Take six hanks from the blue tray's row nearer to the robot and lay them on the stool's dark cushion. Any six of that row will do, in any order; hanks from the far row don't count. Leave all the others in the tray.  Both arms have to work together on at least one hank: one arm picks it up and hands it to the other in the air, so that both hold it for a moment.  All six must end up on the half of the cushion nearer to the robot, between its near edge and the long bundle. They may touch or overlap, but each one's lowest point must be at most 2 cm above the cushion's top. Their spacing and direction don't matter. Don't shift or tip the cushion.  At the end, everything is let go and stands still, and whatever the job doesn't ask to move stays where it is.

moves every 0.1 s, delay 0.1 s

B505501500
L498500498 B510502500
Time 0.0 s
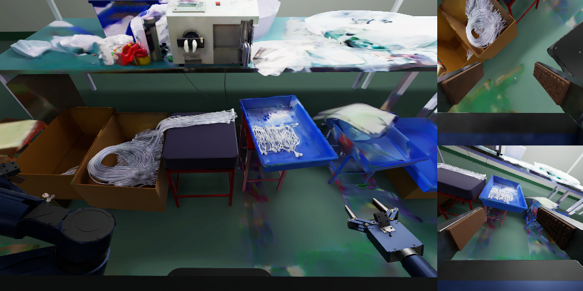C547 R612654336500538592595470512076 L368629329500595530574520436075 E500547

L498500498 B514502500
L498499498 B517503500
L498499498 B518504500
B519504500
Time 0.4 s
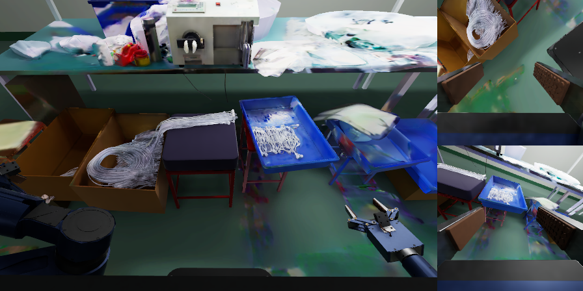C547 R613652331500538592595470512076 L369627326501595530574520436075 E500547

B519504500
B519504500
B518504500
B518504500
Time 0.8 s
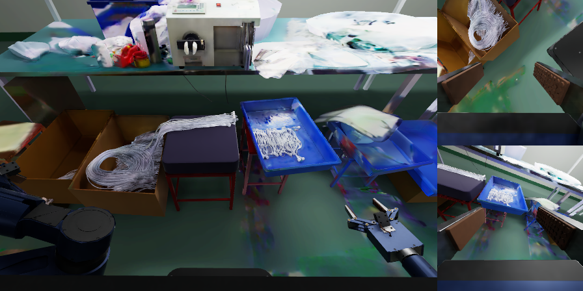C547 R614656331501538592595470511076 L370631327501595530574520436075 E500547

B518504500
B519504500
B519504500
B519504500
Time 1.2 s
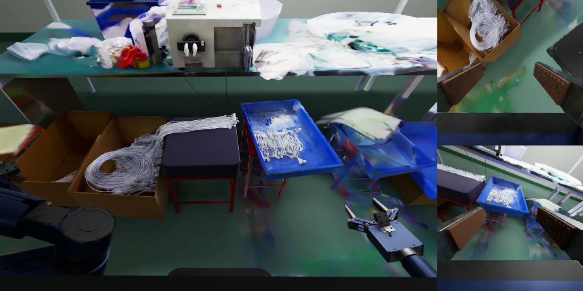C546 R615655332501538592595471511076 L371630329501595530574520435075 E500547

B519504500
B518504500
B518504500
B518504500
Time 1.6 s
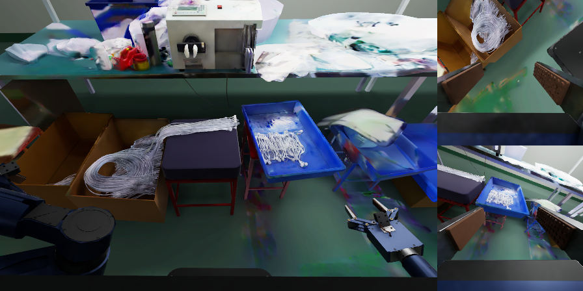C547 R611655333500538592595471513076 L367629326500595530575520436075 E500547

B518503500
B519503500
B519504500
B519504500
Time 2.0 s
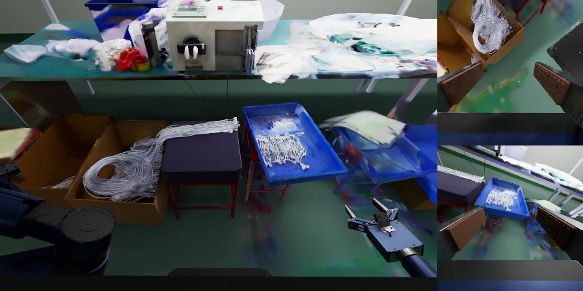C547 R612656328500538592595471512076 L368630323500595530574520436075 E500547

B519504500
B518504500
B518504500
B518504500
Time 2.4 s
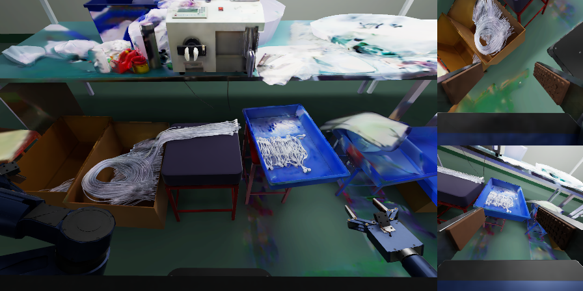C547 R615654331500538592595471512076 L372629326500595530574520436075 E500547

B518504500
B519504500
B519504500
B519504500
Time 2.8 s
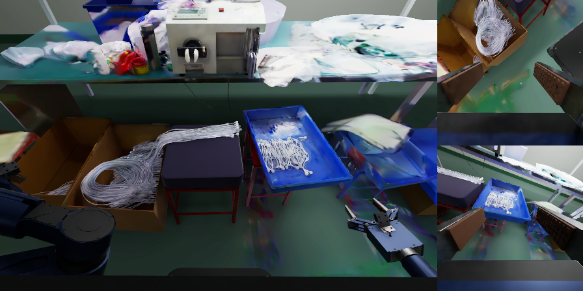C547 R615655333499538592595471514076 L371630324500595530575520437075 E500547

B519504500
B518504500
B518504500
B518504500
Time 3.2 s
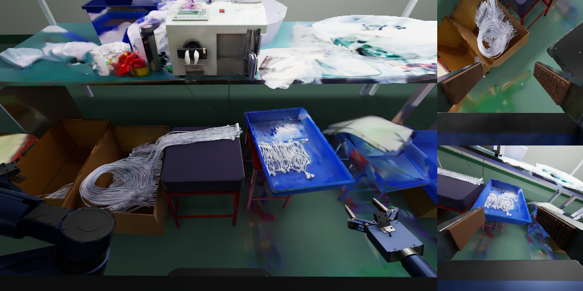C547 R612653333500538592595471512076 L369628327500595530574520436075 E500547

B518504500
B519504500
B519504500
B519503500
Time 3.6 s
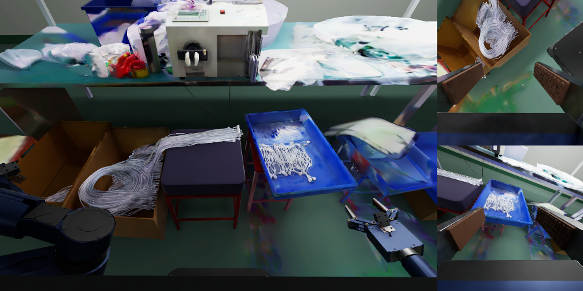C547 R614652329500538592595471512076 L370626324500595530574520436075 E500547

B519503500
B518504500
B518504500
B518504500
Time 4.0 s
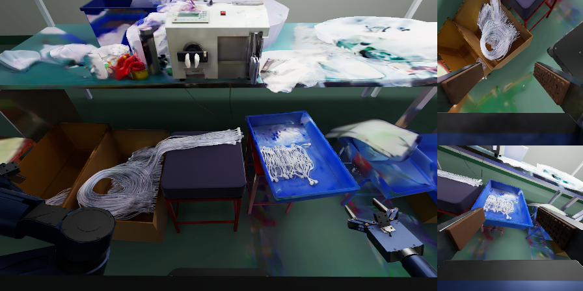C547 R613656337500538592595471513076 L369630330500595530575520436075 E500547

B519504500
B519504500
B519504500
B519504500
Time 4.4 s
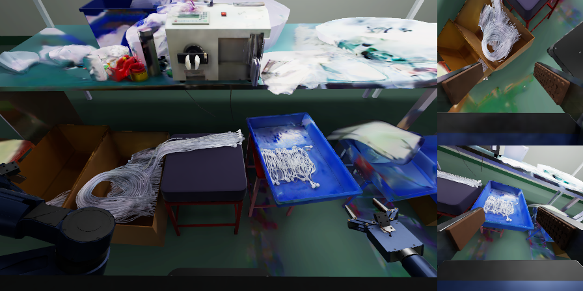C547 R610655335500538592595471512076 L366629330500595530574520436075 E500547

B518504500
B518504500
B518504500
B518504500
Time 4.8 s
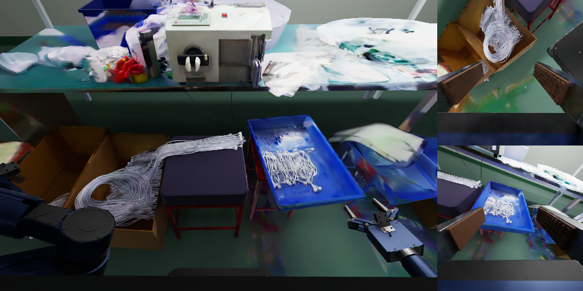C547 R611656338499538592595471513076 L367631329500595530575520437075 E500547

B519504500
B519504500
B519504500
B519504500
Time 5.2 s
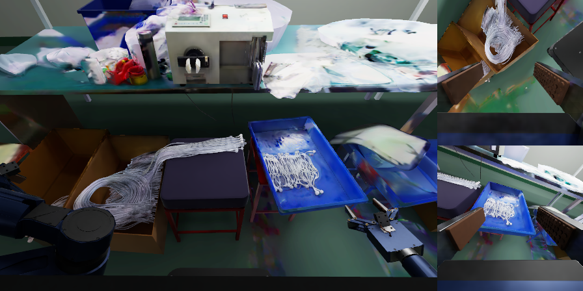C547 R613656331500538592595471512076 L369631326500595530574520436075 E500547

B518504500
B518504500
B518503500
B519503500
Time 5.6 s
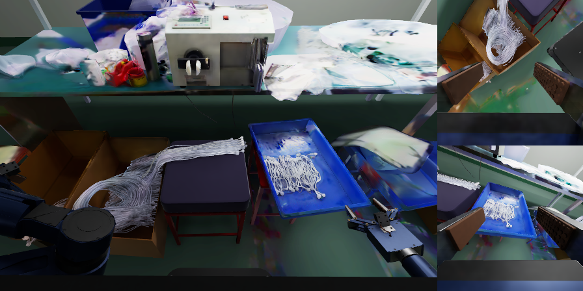C547 R613655331500538592595471512076 L370629325500595530574520436075 E500547

B519504500
B519504500
B519504500
B518504500
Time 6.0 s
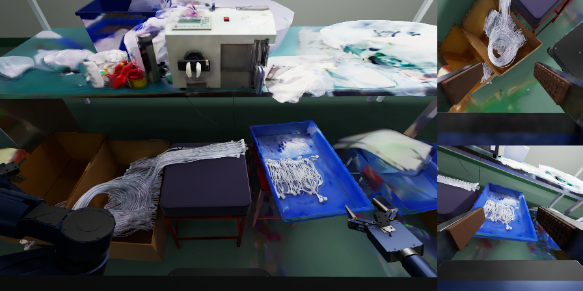C546 R608656331501538592595471511076 L364631328501595530573520435075 E500547

B518504500
B518504500
B518504500
B519504500
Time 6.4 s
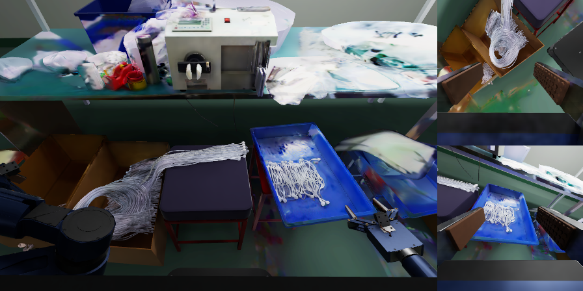C547 R608655330501538592595471511076 L364630327501595530574520435075 E500547

B519504500
B519504500
B519504500
B518504500
